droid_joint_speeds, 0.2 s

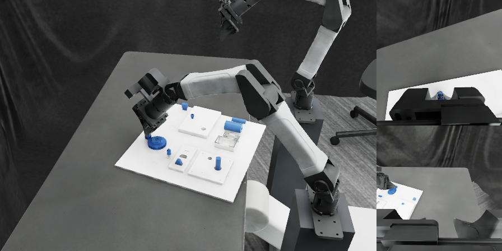R joints -28 75 76 -47 -22 -19, 318 -360 228, 74 4 -67, 2 -100 -4, 74. L joints -23 136 113 -26 2 2, 535 19 37, 58 -28 -76, -43 -90 0, 13. Camera 287 999 829, 9 -79 -61, -99 -12 0

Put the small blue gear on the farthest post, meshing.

[0.00, 0.00, 0.00, 0.00, 0.00, 0.00, 0.00, 0.04, 0.02, -0.01, 0.02, 0.21, 0.26, 1.00]
